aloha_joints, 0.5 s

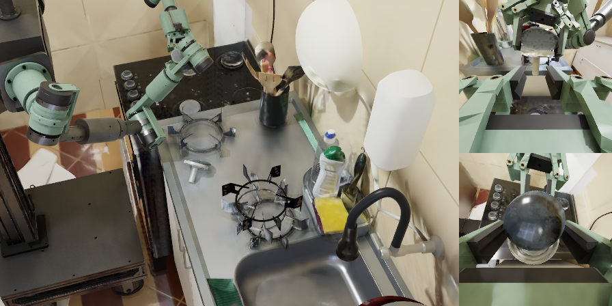R joints 152 -109 -63 -92 19 127 -71, 477 -28 132, 14 65 -75, 98 3 20, 73. L joints 11 46 14 -95 -23 -26 -52, 482 31 119, 0 -96 -27, -100 0 -1, 31. Camera 147 -1614 1430, 20 65 -74, 96 -29 0
[0.191, 0.811, 0.243, -1.653, -0.401, -0.461, -0.899, 0.41, 2.646, -1.899, -1.094, -1.598, 0.328, 2.211, -1.238, 0.96]

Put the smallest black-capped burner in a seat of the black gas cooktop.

[0.055, 0.955, 0.326, -1.644, -0.380, -0.298, -0.988, 0.43, 2.641, -1.861, -1.153, -1.592, 0.400, 2.196, -1.174, 0.73]
